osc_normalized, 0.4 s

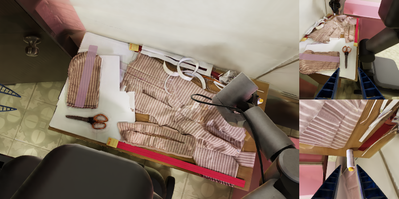R 439 -421 71, 21 -53 -83, 95 30 5, 33. L 171 368 217, 7 -89 -46, -98 -15 14, 39. Camera 180 -80 1006, 16 5 -99, 29 -96 0

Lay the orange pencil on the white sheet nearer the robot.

[-0.010, 0.035, 0.061, -0.001, 0.001, -0.001, 0.34, 0.000, 0.000, 0.000, 0.000, 0.000, 0.000, 0.21]
